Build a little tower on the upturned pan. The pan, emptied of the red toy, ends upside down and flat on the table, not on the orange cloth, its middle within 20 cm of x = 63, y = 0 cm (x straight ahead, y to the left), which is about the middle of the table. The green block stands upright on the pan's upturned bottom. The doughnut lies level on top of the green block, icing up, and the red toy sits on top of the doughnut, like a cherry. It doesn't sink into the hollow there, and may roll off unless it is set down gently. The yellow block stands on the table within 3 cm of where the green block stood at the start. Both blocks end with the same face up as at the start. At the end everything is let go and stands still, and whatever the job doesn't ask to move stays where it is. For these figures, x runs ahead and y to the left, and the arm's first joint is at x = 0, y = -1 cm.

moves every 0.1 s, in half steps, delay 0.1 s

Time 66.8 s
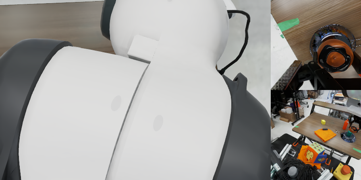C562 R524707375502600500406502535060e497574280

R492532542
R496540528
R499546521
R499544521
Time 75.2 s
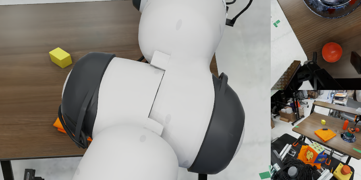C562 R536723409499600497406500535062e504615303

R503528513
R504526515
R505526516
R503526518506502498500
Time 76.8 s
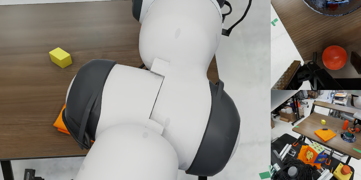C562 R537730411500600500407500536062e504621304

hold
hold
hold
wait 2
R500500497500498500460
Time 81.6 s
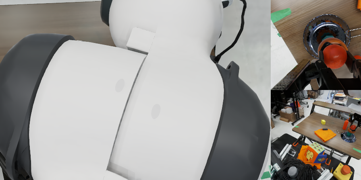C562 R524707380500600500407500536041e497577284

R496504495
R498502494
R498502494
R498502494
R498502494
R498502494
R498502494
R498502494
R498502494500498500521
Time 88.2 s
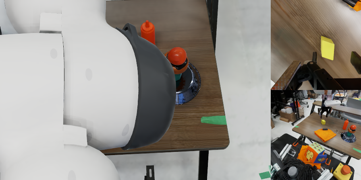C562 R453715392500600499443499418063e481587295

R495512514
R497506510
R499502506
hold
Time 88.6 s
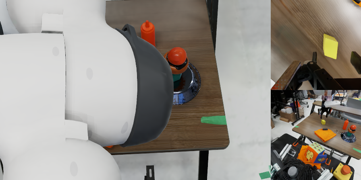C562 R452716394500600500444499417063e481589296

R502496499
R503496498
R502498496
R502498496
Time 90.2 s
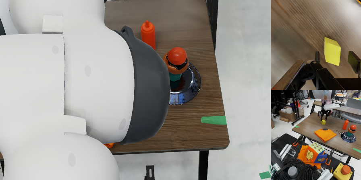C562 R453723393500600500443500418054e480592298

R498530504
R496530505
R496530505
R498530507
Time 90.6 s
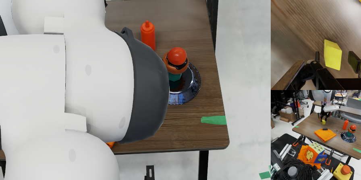C562 R453726392500600500443500418054e480593299

R496528508
R496522508
R497516510
R496512511
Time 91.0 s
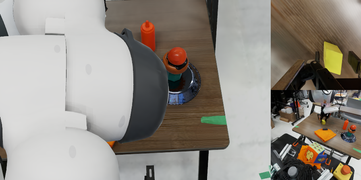C562 R453728392500600500443500418054e480595300

R496510511
R496510511
R497510510
R497510510
R498508507
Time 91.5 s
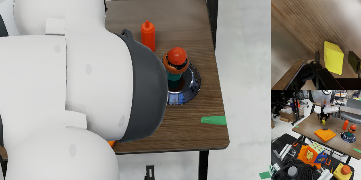C562 R453729393500600500443500418054e480595300

R498504504
hold
hold
hold
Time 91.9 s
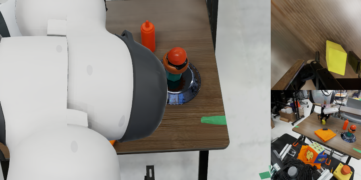C562 R453730394500600500442500418054e480597301

hold
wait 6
R500498497500502500460
R500498497500502500460
R500498497500502500460
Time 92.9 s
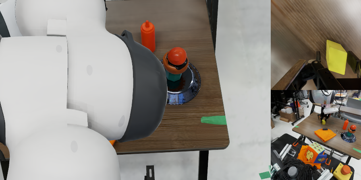C562 R453730394500600500442500418036e480597301

R500498497500500500460
R500498497500500500469
R500498497500500500474
R500498497500500500474
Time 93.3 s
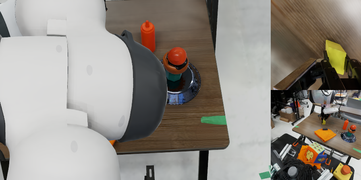C562 R452730394500600500442500418027e480596300

R500498497500500500474
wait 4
R503474498
R503452498
R533450487500508500490
R560458474497514500490
R583470464496518501490
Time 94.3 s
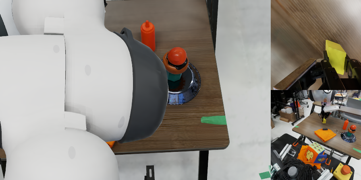C562 R455724394501600502440502420027e481593298

R592486459494520502490
R586496461497520502490
R572502465498520504490
R555504473501518504490
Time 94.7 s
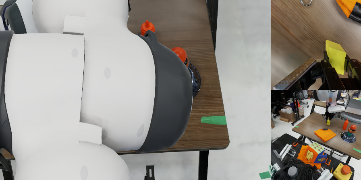C562 R469723389502600500433501425027e486588295

R534502482501514504490
R518510491501508504490
R508516497501506504490
R501522502501504504490
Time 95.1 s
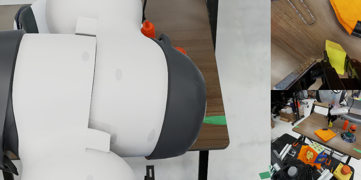C562 R474724386502600499430501428027e488587294

R500524503
R499526506
R499530508
R499532511
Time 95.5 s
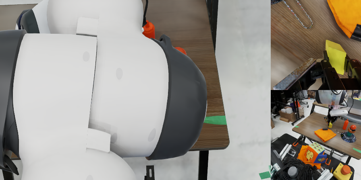C562 R475726385502600499430501429027e488587294

R500532513
R498526514
R497520515
R498516517
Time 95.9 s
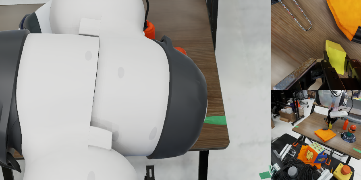C562 R475728384501600499430500429027e488588295

R498514517
R497512515
R498510514
R497506512
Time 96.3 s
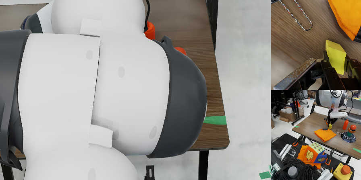C562 R475729385500600500429500430027e488589295

R499502508
R499500506
hold
hold
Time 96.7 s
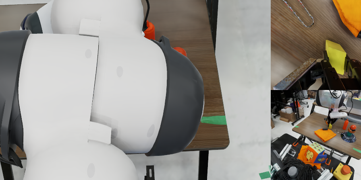C562 R474730387500600500429500430027e488590296

R502500496
R501500494
R501500494
R501500494
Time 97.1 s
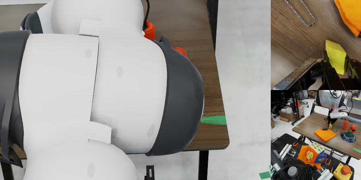C562 R474730387500600500429500430027e488590296

R501500494
R501500494
R501500494
R501500494500500500528
R501500494500500500528
R501500494500500500528
R500498497500500500519
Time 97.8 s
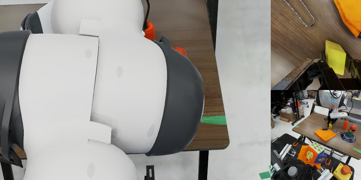C562 R474730386500600500429500430044e488590296

R500498497500500500510
R500496500
hold
hold
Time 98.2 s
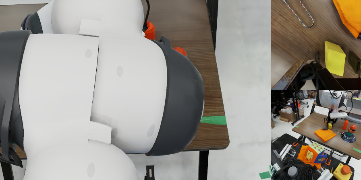C562 R474730386500600500429500430054e488590296

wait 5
R500480500
R500464500
R500434497
R499412493
R499394488
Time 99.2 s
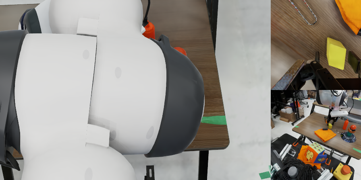C562 R474724388500600501429501430054e488587294

R499388486
R499420483
R501454482
R501486482
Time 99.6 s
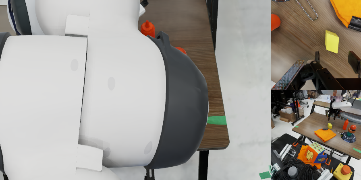C562 R474709388501600502429502430054e487580289

R501502484
R500506490
hold
hold
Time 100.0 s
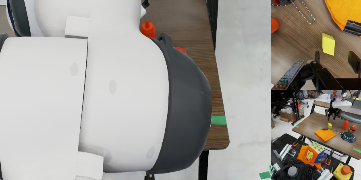C562 R475710386500600500429500430054e487579288

R498496504
R498496504
R501498504
R501498504
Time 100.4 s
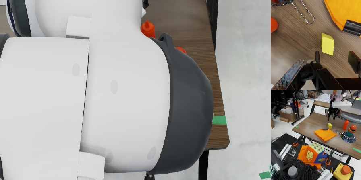C562 R474710386500600500429500430054e488579288

R501498504
R501498504
R501498504
R501498504
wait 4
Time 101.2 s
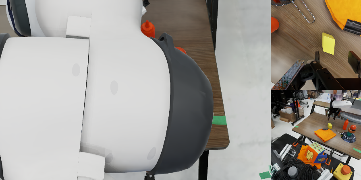C562 R474709386500600500429500430054e488579288

hold
hold
hold
hold
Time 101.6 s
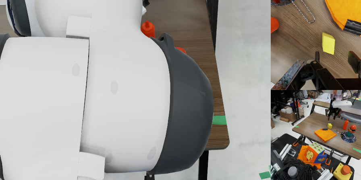C562 R474709386500600500429500430054e488579288

hold
hold
hold
hold
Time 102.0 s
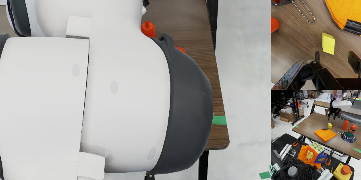C562 R474709386500600500429500430054e488579288

hold
hold
hold
hold
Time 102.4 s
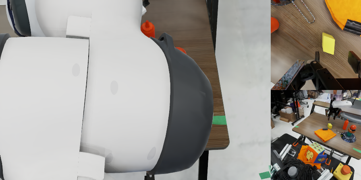C562 R474709386500600500429500430054e488579288

done
